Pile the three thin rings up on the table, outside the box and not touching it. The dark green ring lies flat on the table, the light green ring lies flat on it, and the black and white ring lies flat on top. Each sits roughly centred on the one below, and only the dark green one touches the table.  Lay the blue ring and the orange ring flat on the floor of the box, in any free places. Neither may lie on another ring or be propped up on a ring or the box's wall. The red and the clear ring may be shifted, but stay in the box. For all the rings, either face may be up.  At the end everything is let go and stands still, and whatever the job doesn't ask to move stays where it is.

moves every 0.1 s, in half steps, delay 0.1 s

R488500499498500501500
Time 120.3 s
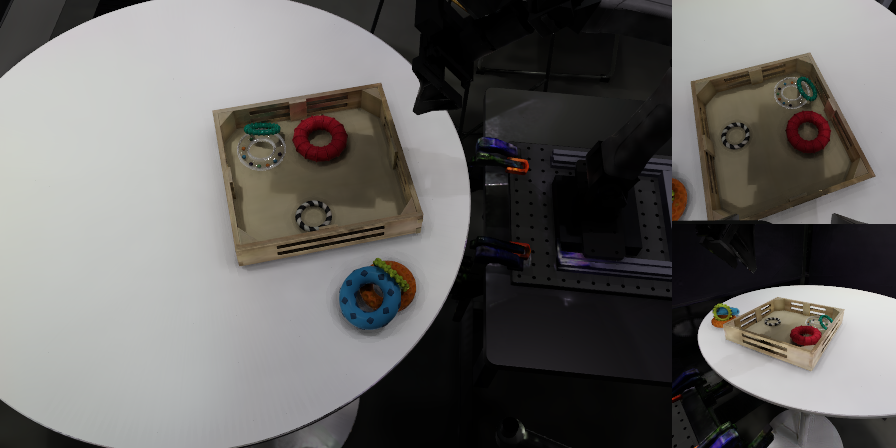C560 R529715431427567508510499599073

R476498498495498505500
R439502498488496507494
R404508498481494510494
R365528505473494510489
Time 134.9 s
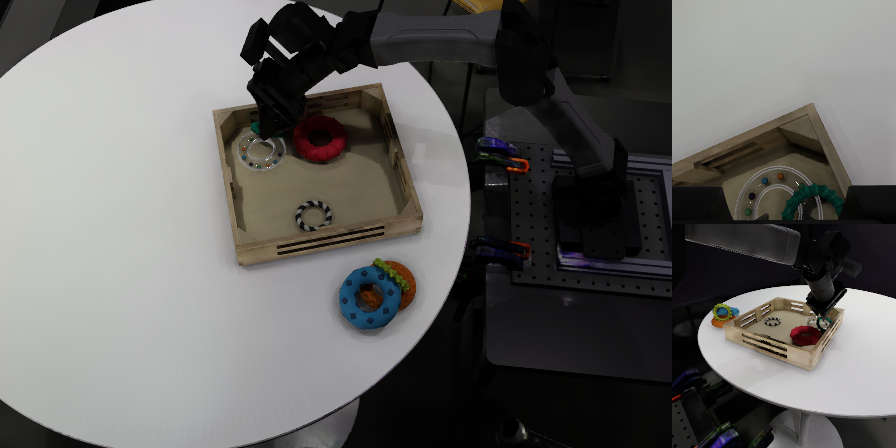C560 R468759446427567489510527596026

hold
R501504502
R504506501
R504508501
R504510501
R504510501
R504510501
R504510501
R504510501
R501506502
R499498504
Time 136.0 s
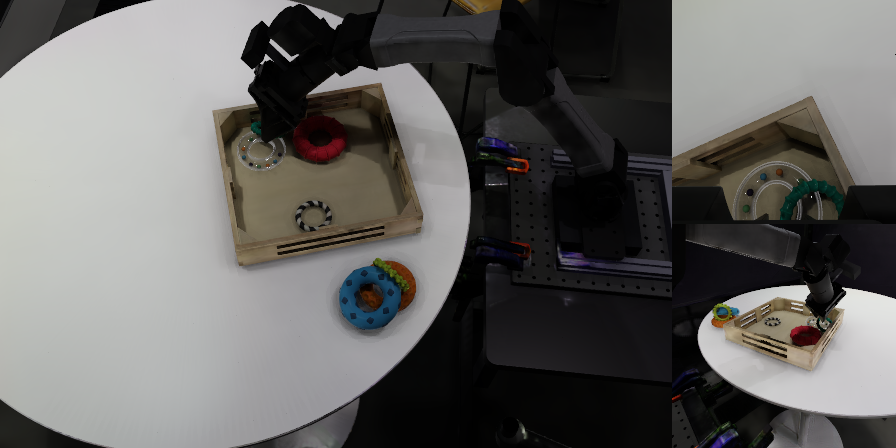C560 R469761446427568488510528596026

R500496502
R500496502
R502496500
R504496501
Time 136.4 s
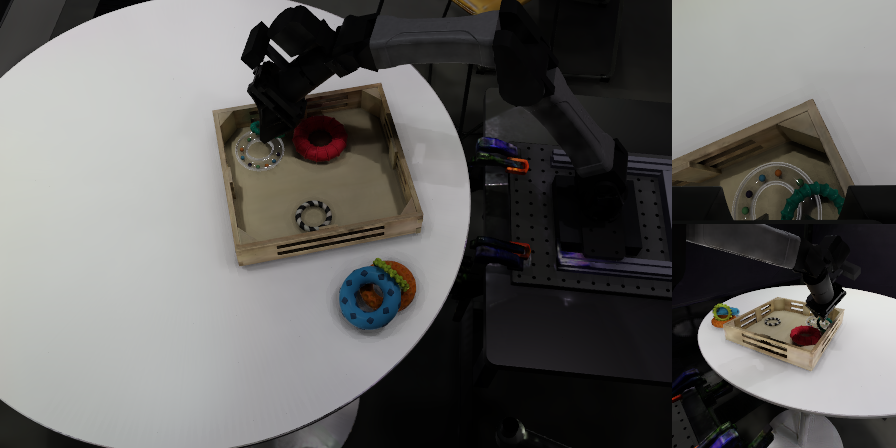C560 R468761446426567488510528596026

R504496501
R504496501
R504496501
R504496501
R504496501500502500474
R504496501500502500474
R502494500502502500487
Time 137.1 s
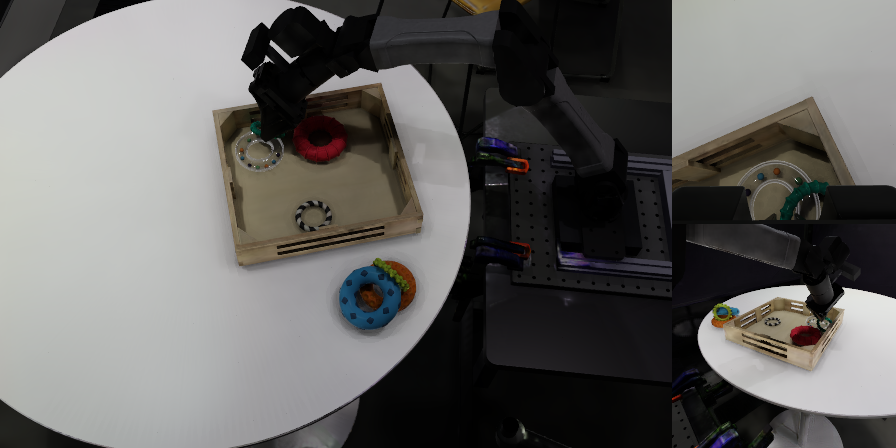C560 R469762445427567488510528596010

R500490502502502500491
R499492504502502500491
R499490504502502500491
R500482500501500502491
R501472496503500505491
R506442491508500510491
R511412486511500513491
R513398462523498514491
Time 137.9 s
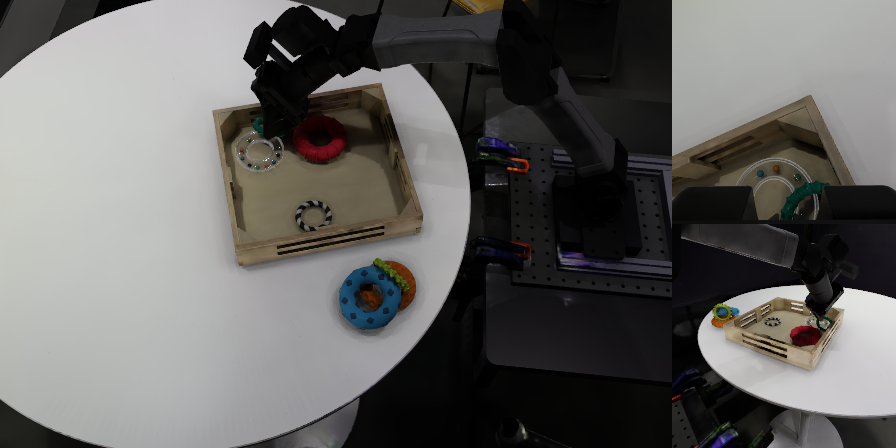C560 R470758445426567490511526596008

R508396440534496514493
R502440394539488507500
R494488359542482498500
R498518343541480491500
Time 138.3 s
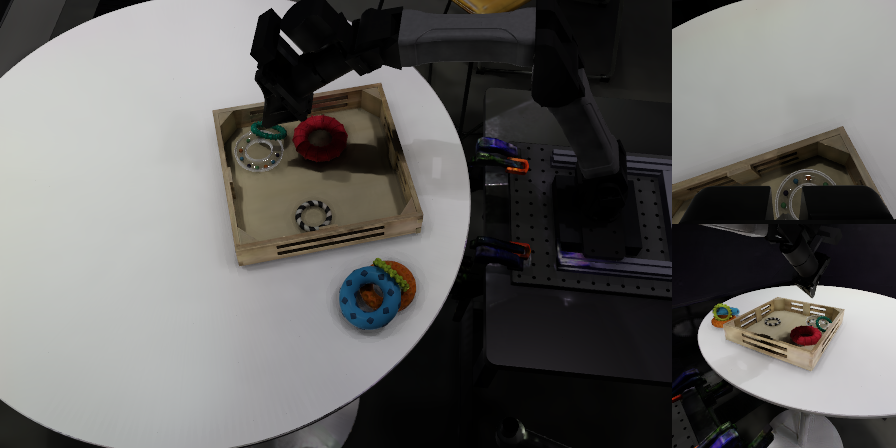C560 R470742430420560496503510599000

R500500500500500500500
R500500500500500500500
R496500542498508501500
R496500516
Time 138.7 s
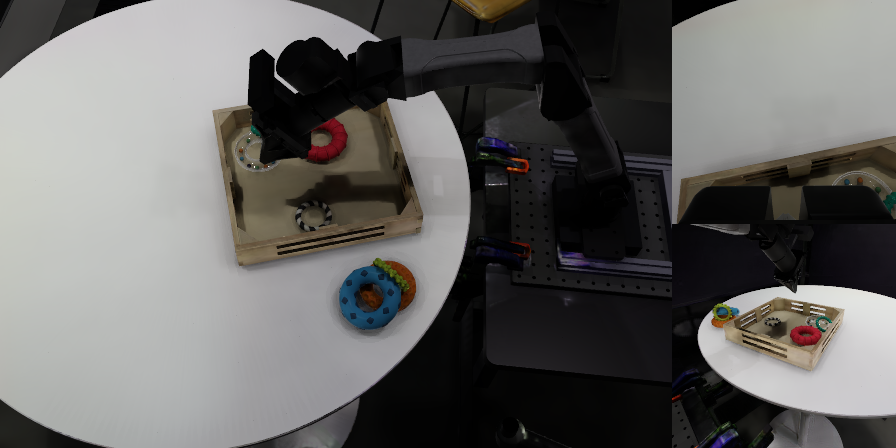C560 R470743425421562498502505600000

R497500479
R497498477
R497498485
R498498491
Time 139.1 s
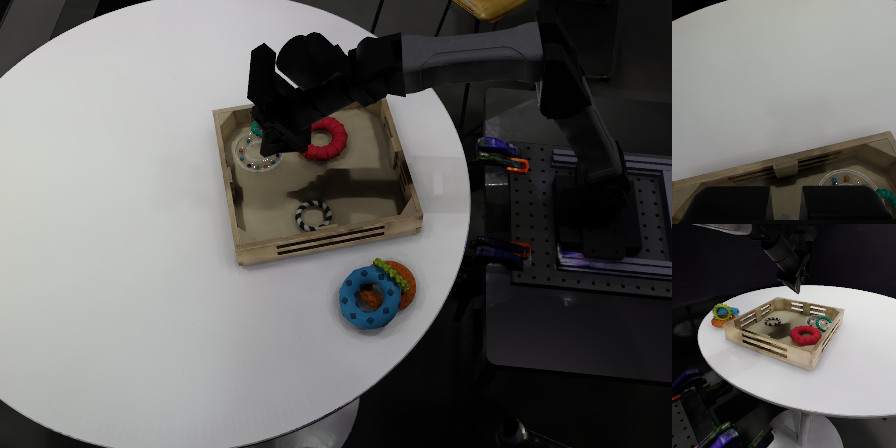C560 R470743422422562497500505600000

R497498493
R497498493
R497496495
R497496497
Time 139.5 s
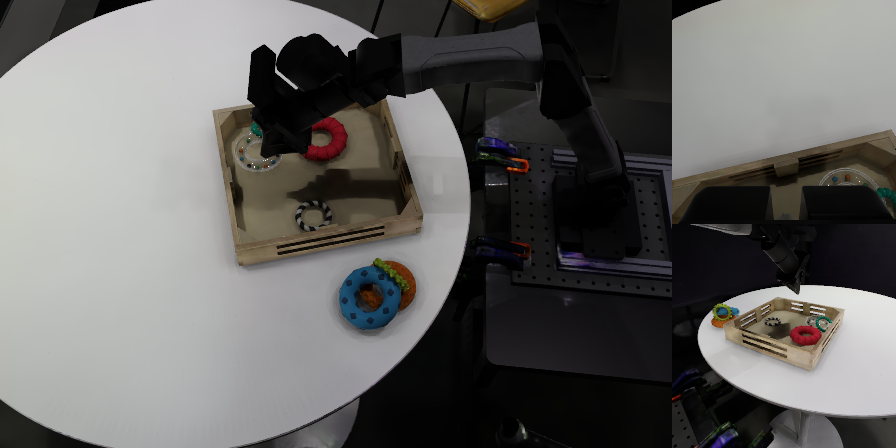C560 R471743422422562497500505600000

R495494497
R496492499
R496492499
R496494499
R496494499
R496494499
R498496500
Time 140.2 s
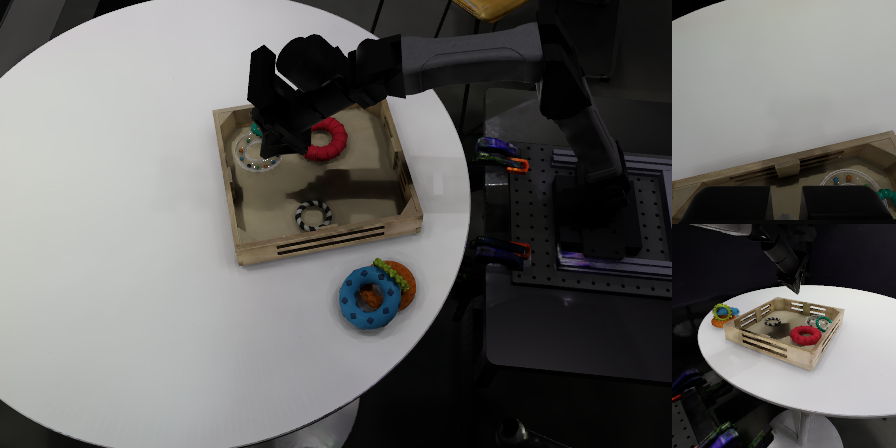C560 R470743422421562497500505600000

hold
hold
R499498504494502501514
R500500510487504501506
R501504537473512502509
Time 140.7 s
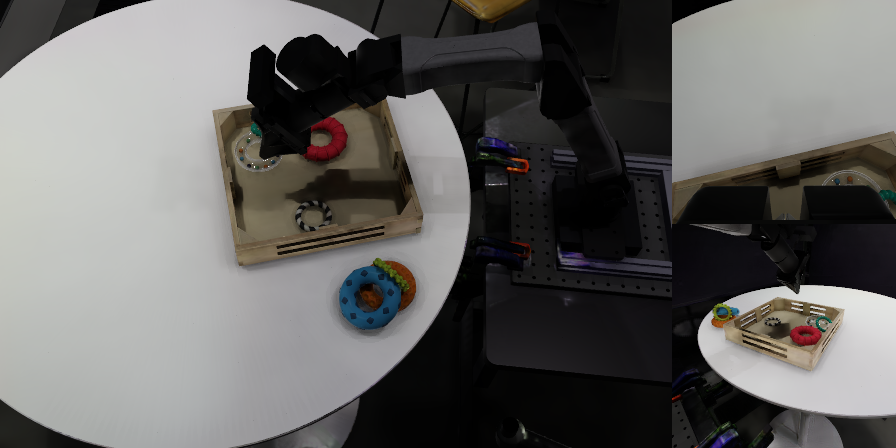C560 R470743421421561496500507600011

R506512561461520501500
R518522599455530498517
R525530619453534497509
R532532608464530496513
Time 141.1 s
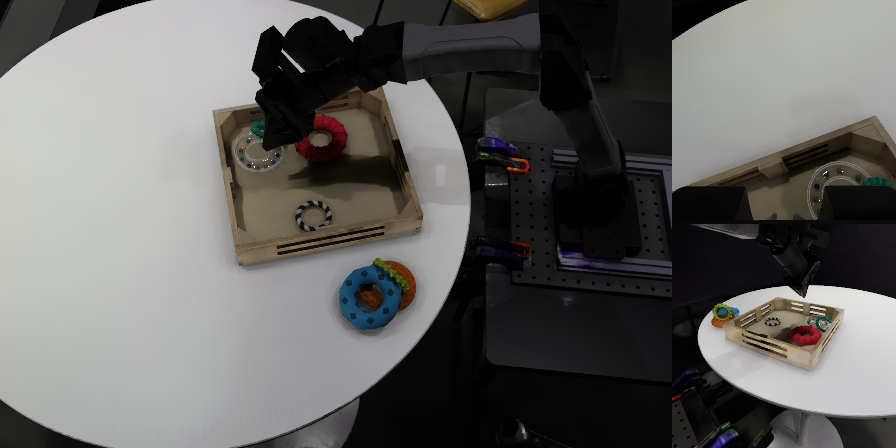C560 R472746434421561495513526596021

R532530592472526496505
R524518557482516498506
R516510535490510500500
R509502514494504501500
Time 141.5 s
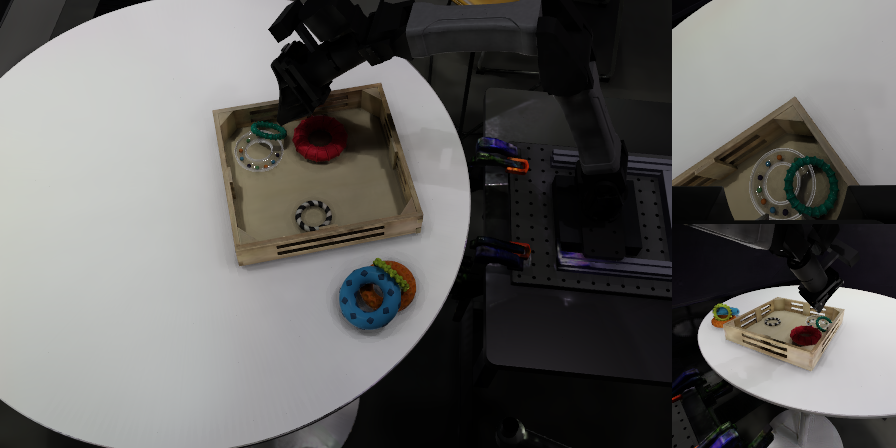C560 R477750447422563498526535590026

R502500509
R501500506
R503502507
R502504509
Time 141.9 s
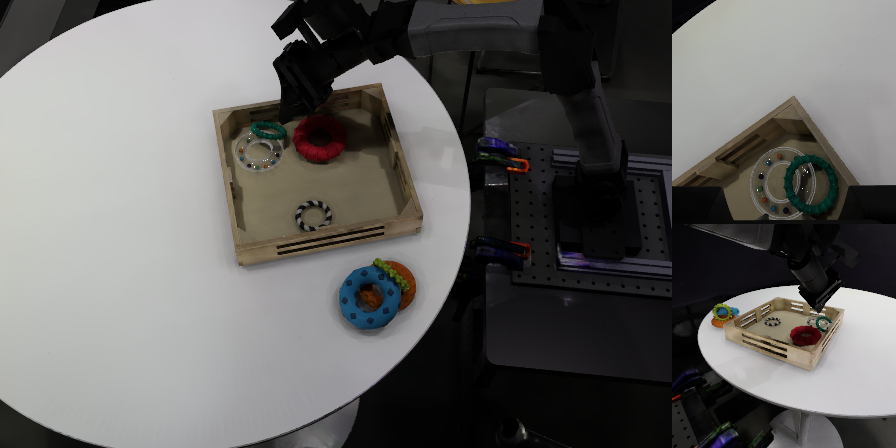C560 R477749446422562497526537589026

R502504509
R502504509
R502504509
R503504507
R501504504
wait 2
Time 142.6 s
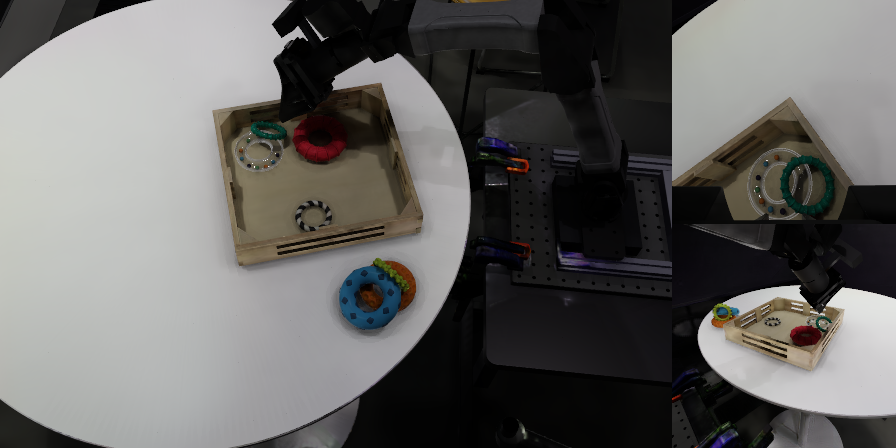C560 R477750447422562497526537589026

hold
R500504498
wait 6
R492506498
R482508498
R461516499502498500500
R440524500501496502500
R435542497500496498500
R445562487499494494500
R464564479498494491500
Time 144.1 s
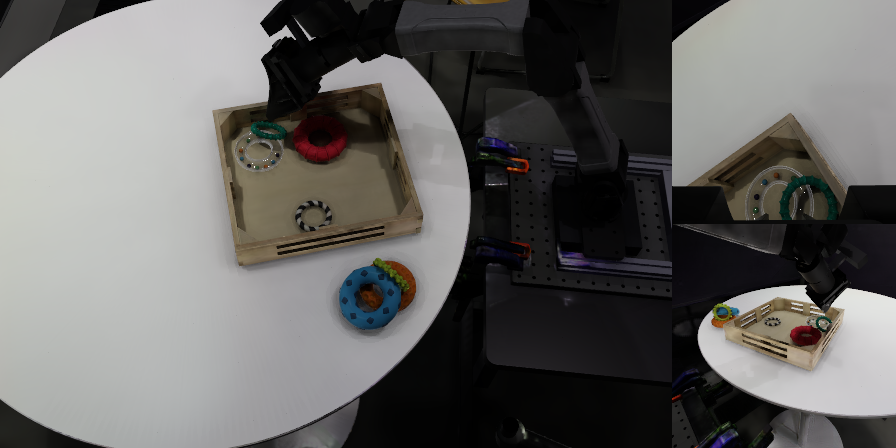C560 R470752449421561497526537589026

R477558476498494491500
R482540481499496494500
R482528488
R484522490
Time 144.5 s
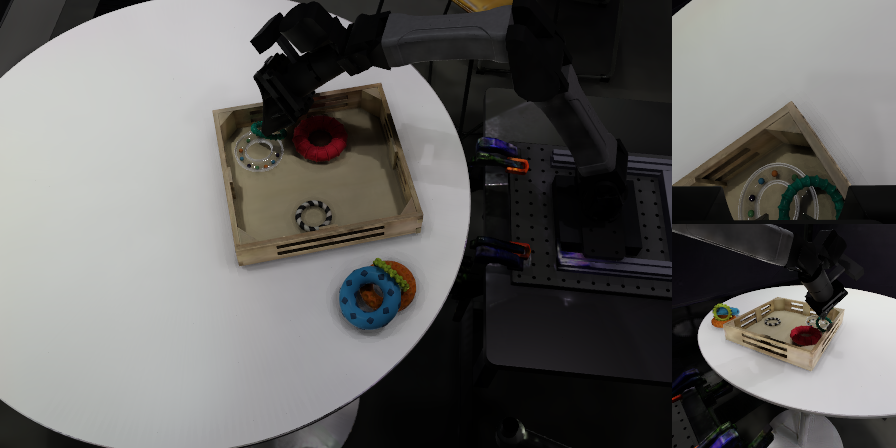C560 R470758446423564495525537589026

R483522492
R483522492
R483522492
R483522492
R487520495
R492510498
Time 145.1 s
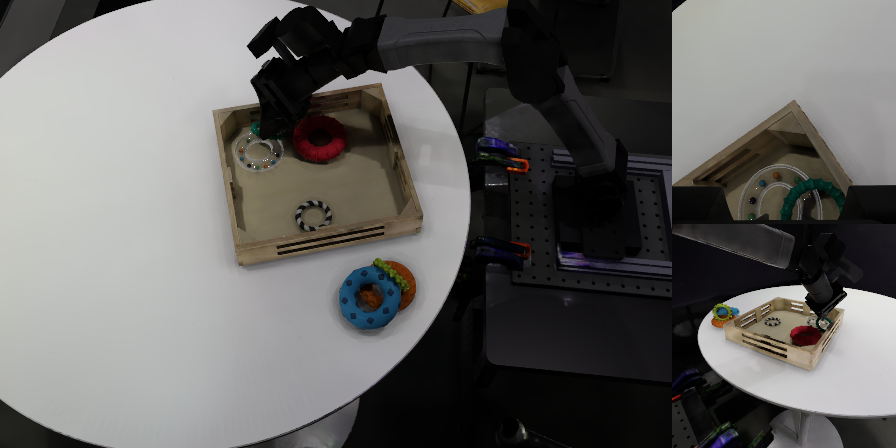C560 R468761445424565494525537589026

R495498503
hold
hold
hold
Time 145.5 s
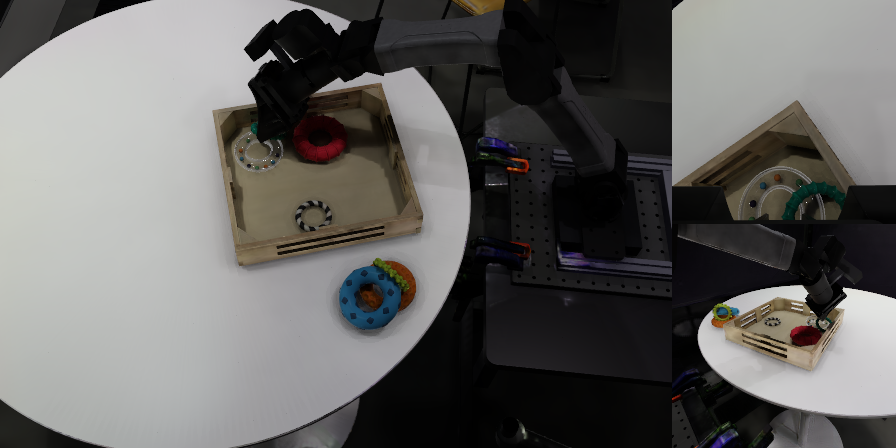C560 R467760445424564494525537590026

hold
hold
R501502502500500498481
R501500502500500498481
R502502500500500498492
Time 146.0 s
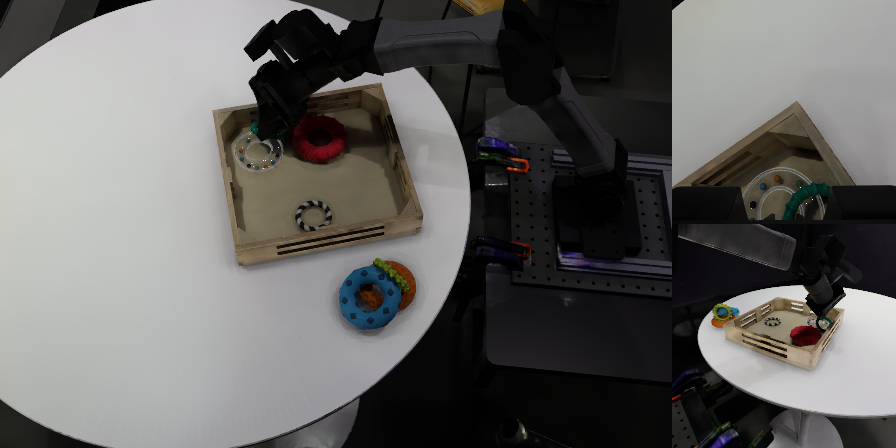C560 R467760445423564495524537590009

R506504501
R506504501
R506504499
R506504499
R506504499
R506504499
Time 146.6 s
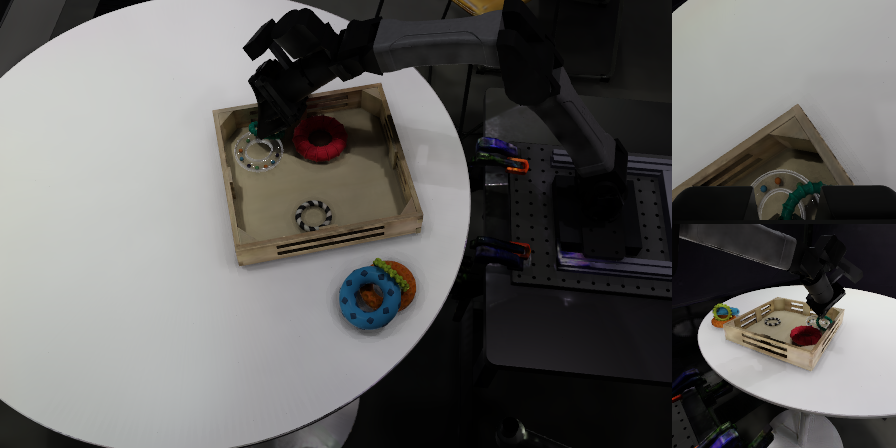C560 R467760445423564494524537590009

R504504499
R502502500
R502502500
hold
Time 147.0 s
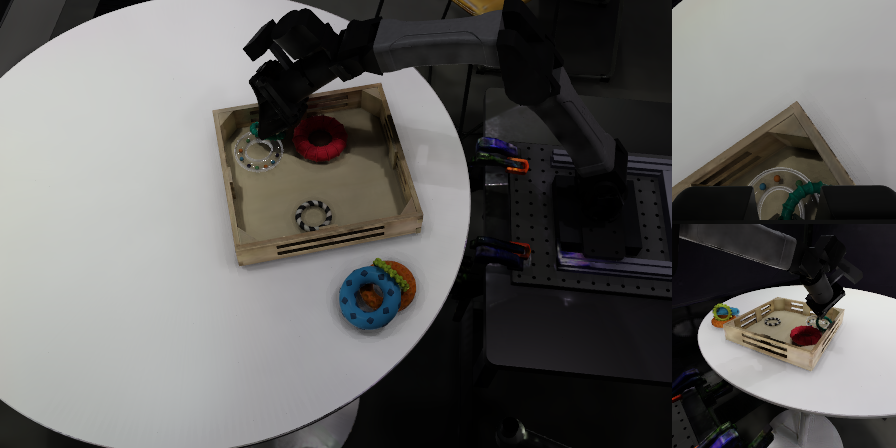C560 R467760445424565495525537590009

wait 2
R502498499
R502494499
R503484495501500502500
R504474493501498504500
R507456487504498507500
R511438480506496510500
R521410474516496512500
R530386470525494514500
R524398425536484513500
R512424381541476510500
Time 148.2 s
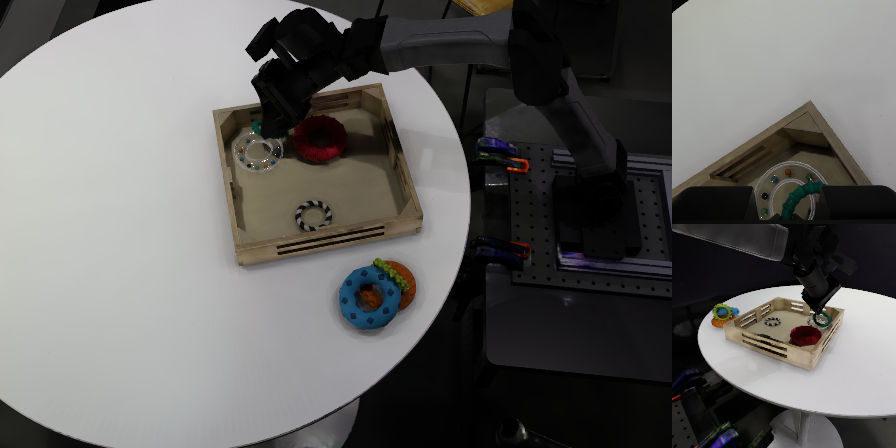C560 R469752441422563498522530593009

R508458344543468502500
R513484324544464496500
R525480333546464498500
R525464352546466505500
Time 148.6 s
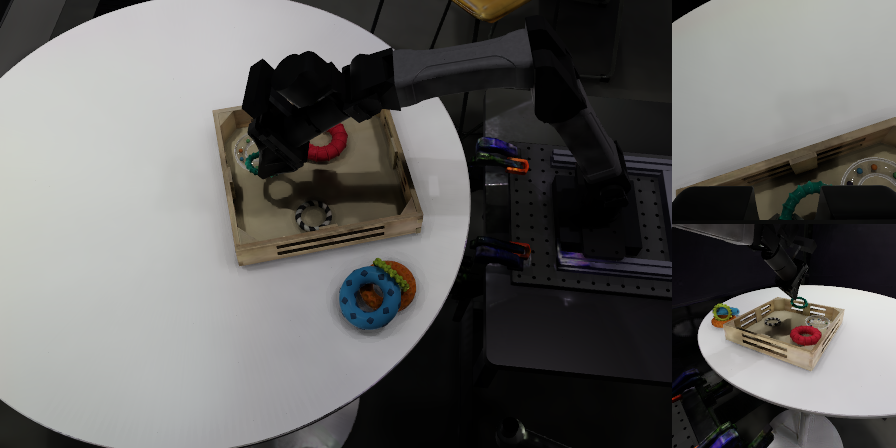C560 R471750409424565493500510599009

R529460359545468509500
R532460357543468510500
R537490353538466505500
R542520350533466500500
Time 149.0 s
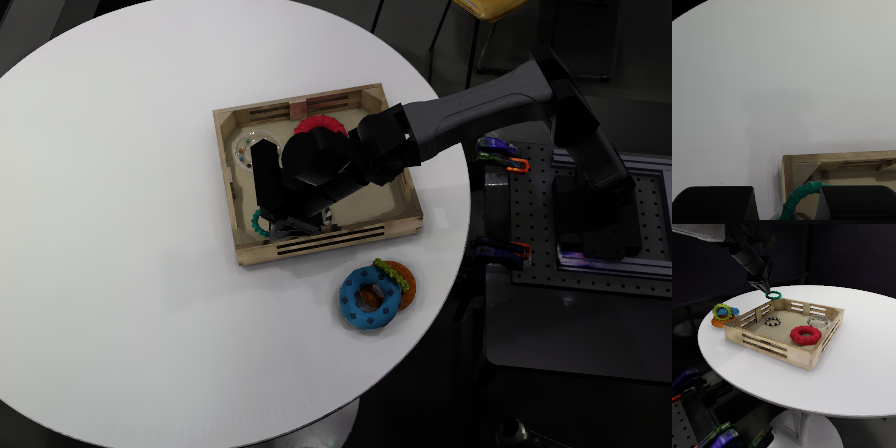C560 R477748382425565490479490597009

R533566385527474492500
R527606420523480483500
R514610468519490482500
R501594504516498485500
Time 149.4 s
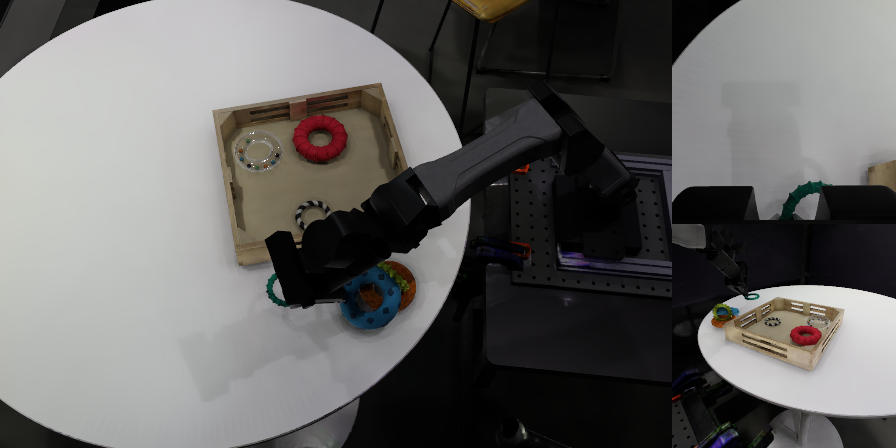C560 R483758363430570486464483592009

R494554515510502492500
R493526511505500497500
R494510509
R492504508
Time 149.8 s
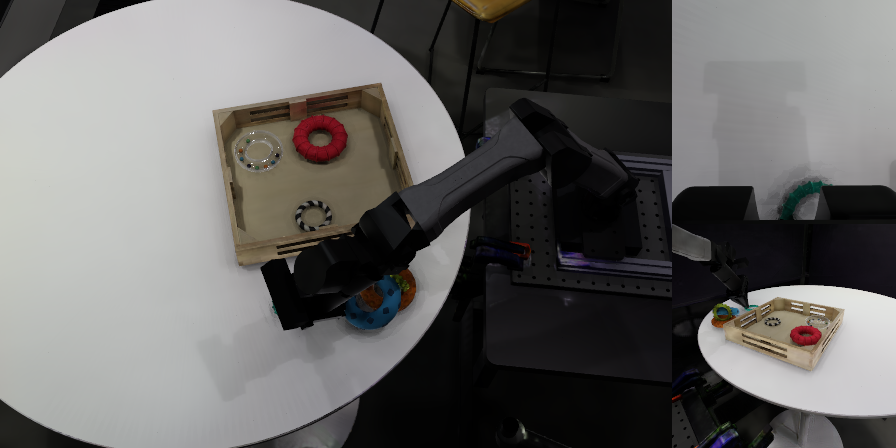C560 R484767363434575490463480591009

R492504508
R492504508
R492504508
R492504508
R492504506
R493504504
R496502501
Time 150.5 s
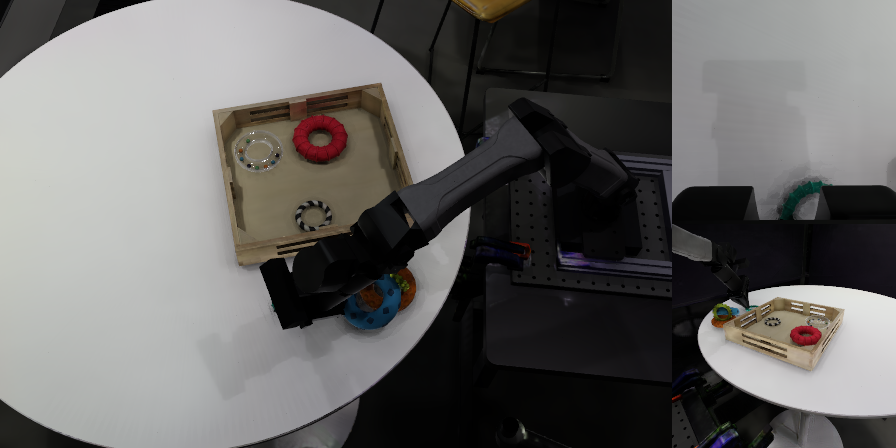C560 R483768365435575490463480591009

R497498497
R497498497
R497498497
R497498497
R497498497
R497498497
hold
R497498497
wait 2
R499498498500502502524
R499498498500502502524
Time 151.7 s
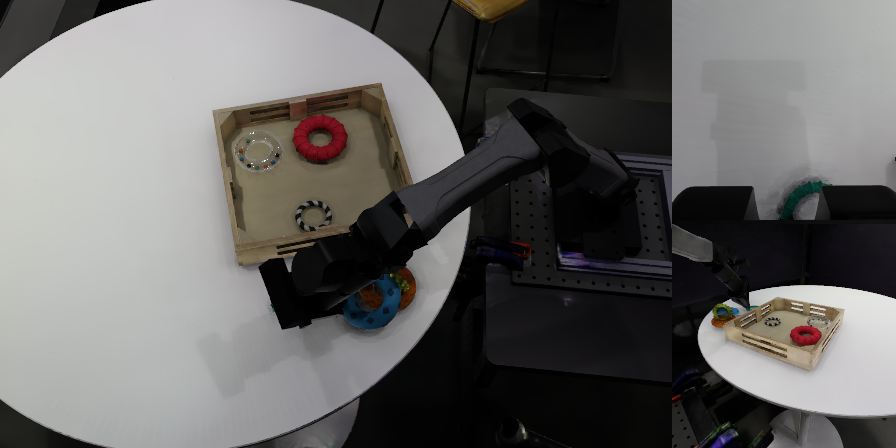C560 R483768365434575491464478591017

R501500496498500500515
R507504489
R506504491
R506504493
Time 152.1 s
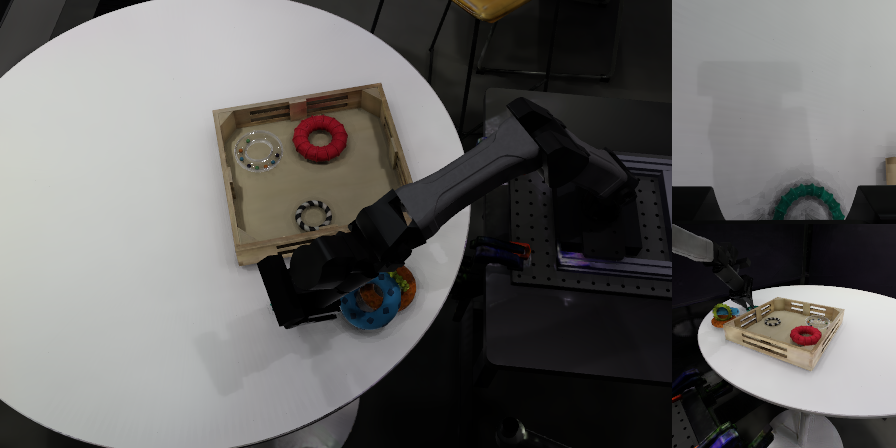C560 R482767366433574492464478591032

R506494493496500499500
R503482495496500501500
R499442487481508510500
R494402480469516519500
R511366480445534526500
R528332484425548532500
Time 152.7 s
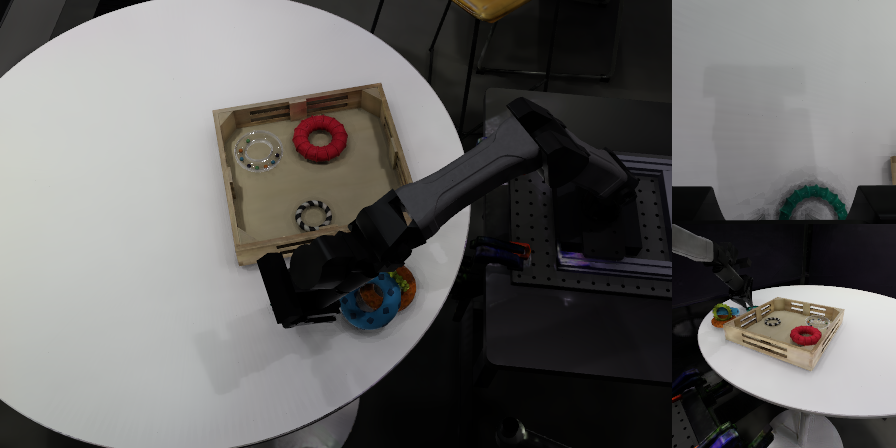C560 R482766364432572490470486594032

R558326497417554530500
R569336504415554527500
R578364510416550523500
R583392515420548518500
